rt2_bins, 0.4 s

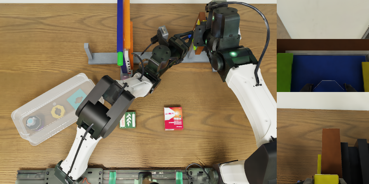R 471 -188 255, 82 1 -57, 2 -100 0, 16. L 482 -161 176, 72 -69 0, 0 0 100, 19. Camera 22 31 890, 33 -1 -94, 0 -100 1

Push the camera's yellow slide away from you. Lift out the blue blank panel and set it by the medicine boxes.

0 138 129 132 128 128 128 232 128 128 128 128 128 128 231
